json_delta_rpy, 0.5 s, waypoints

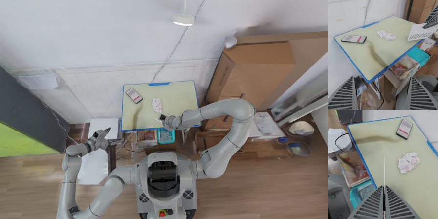R 391 -20 140, 43 28 -86, 84 -47 27, 1. L 319 324 150, 55 -50 -67, -67 -74 0, 119. Camera -139 -15 1327, 47 -1 -88, -6 -100 -2

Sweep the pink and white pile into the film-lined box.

{"right": {"position": {"x": 77.2, "y": -18.4, "z": 2.8}, "rotation": {"roll": 0.2, "pitch": -0.1, "yaw": -10.9}, "grip": 0.00}, "left": {"position": {"x": -0.1, "y": -0.7, "z": -0.8}, "rotation": {"roll": -0.3, "pitch": 0.0, "yaw": 0.4}}}
